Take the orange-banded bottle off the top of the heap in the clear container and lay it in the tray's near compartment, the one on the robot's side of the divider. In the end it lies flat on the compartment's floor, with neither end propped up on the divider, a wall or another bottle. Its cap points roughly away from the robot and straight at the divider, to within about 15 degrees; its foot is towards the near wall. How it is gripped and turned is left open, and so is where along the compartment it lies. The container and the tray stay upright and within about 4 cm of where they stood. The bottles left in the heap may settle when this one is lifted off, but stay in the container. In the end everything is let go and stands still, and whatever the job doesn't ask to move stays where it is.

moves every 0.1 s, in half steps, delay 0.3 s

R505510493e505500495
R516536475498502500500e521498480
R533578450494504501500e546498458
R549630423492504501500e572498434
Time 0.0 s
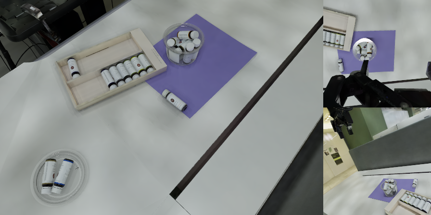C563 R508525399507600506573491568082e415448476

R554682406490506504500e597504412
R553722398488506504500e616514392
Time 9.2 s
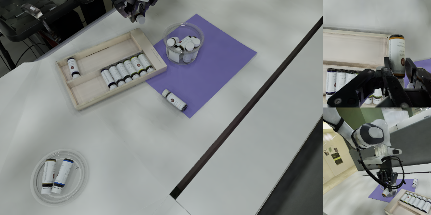C563 R483607376482594527584500555023e448463432

R464562465515506508490
R470560462513506508490
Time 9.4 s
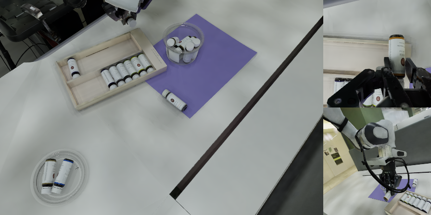C563 R477609375480593532585500553023e448465430

R482550464509504505490
R490546465
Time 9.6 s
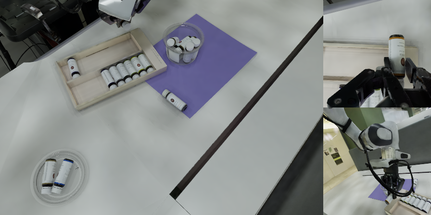C563 R474611375478591536586501551023e449467427

R497544466
R499542468
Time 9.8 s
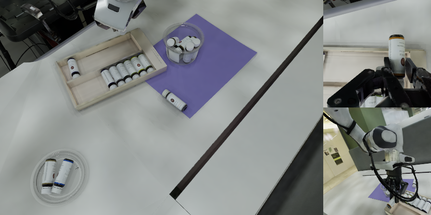C563 R470614374476589539587501550023e450469424

R499540468
R499540468
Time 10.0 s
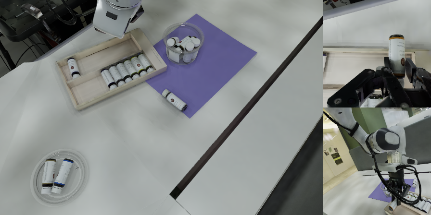C563 R469617374476588541587501549023e451471422

R499540466
R499542466
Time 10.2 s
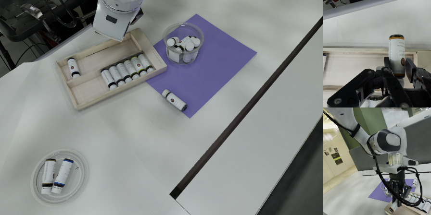C563 R468618374475588541587501549023e451472421

R499540466
R503536465
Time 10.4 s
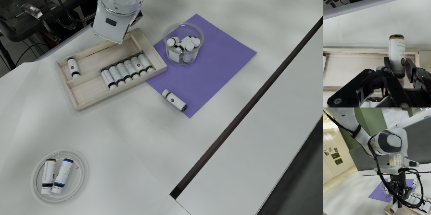C563 R468619374475587542587501549023e451473421

R505532467495500495490
R507530467495500495490
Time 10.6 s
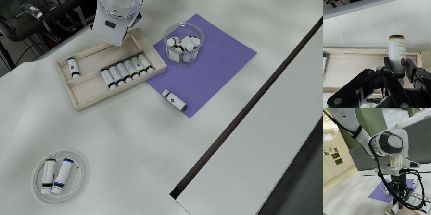C563 R467620373475587542587501549023e451474420

R509528466495500495490
R509528466495500495490
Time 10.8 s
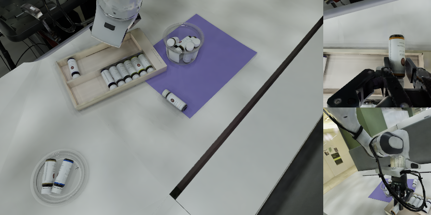C563 R467621373475587543587501549023e452474420

R508526472
R505520483
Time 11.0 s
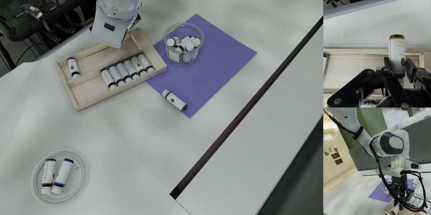C563 R467621373475587542587501550023e452474419

R507512493
R508504499
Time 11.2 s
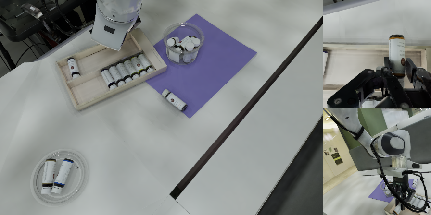C563 R467622371475588541587501550023e452475418

R507496503
R503494504
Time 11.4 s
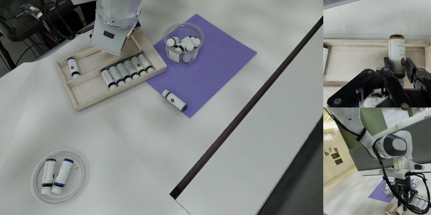C563 R467624369476588541587501550023e452477417

R501494504
R497494505
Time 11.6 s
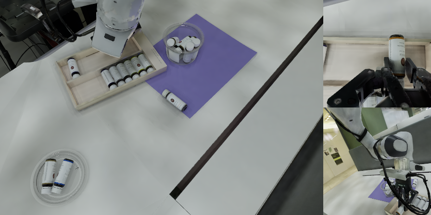C563 R467625369476588541587500550023e452478416

R497494505
R497494505
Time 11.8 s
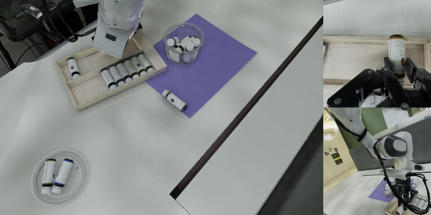C563 R468625369477588541587500550023e452478416

R497494505
R497494505
R497494505
R497494505
R497496505
R497498507
R497498505
R496500503
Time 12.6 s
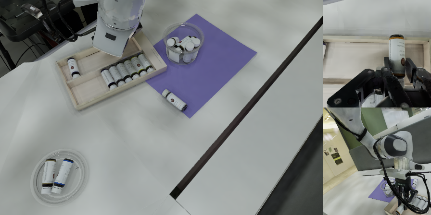C563 R468625369477588540587500550023e452477416

R498500500
hold
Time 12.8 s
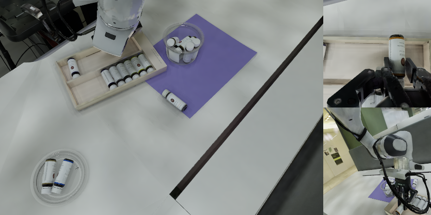C563 R468625369477588541587500550023e452477417

hold
hold
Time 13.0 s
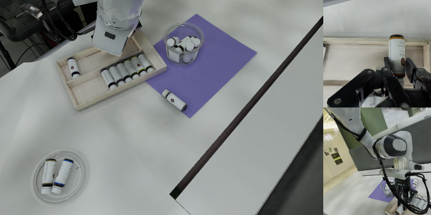C563 R468625369477588541587500550023e452477417

R502506498
R501510496
R503516491
R504522489
R504524489
R504524489
R506522487
R506520487
R508518485
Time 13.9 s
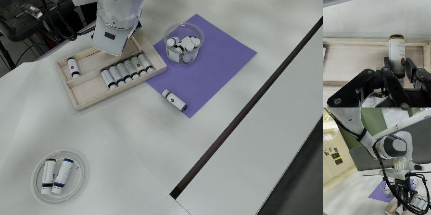C563 R467625370477588541587500550023e452477417

R508518485
R506514487
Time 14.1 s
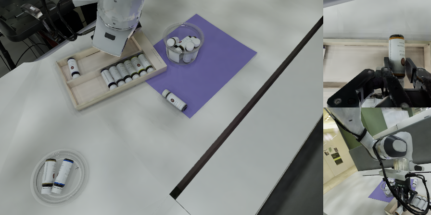C563 R467625370477588541587500550023e452477416

R505510491
R501504496
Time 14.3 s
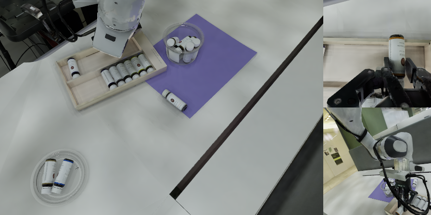C563 R468626369476588541587500550023e452478416

hold
hold
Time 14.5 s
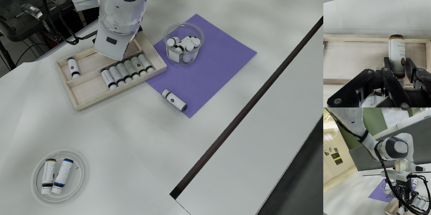C563 R468627368477588541587500550023e453479415

R500496502
R501496504
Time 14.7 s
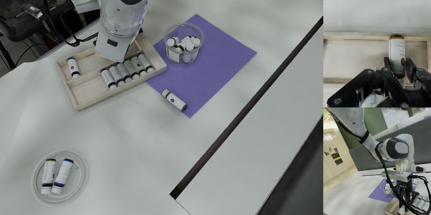C563 R468628368476588541587500550023e453480415

R501496504
R501496504
R501496504
R501496504
R501496504
R499502504
R499510506
R499516506
R499522506
R497528505
R497532505
R497530505
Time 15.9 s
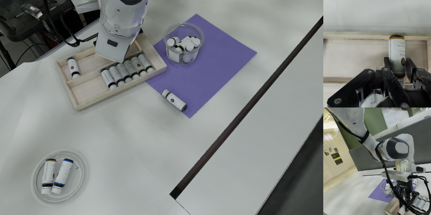C563 R468628368477588541587500549023e453480414

R498530502
R500528502
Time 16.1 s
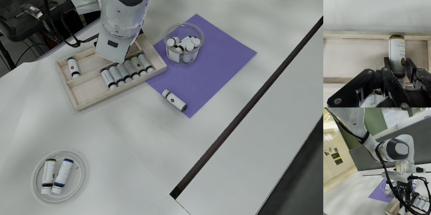C563 R468629368477588541587500549023e453481414

R500524500
R500520500
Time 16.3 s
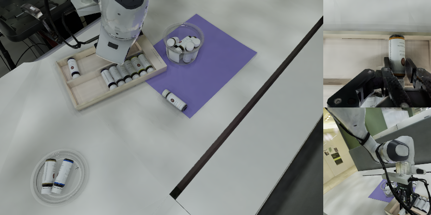C563 R468631368477588541587500549023e454481414

R500516498
R502514498
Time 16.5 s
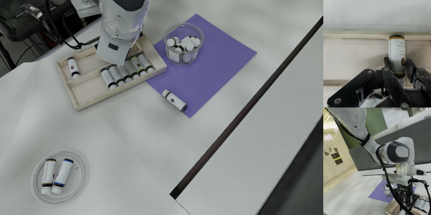C563 R468632368477588541587500549023e454482413

R502512498
R502512498
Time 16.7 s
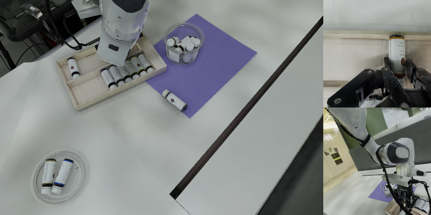C563 R468633368477588541587500549023e454482413

R500512498
R499508496
R501506496
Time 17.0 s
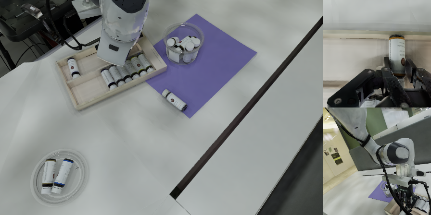C563 R468633369477588541587500549023e454483413

hold
hold
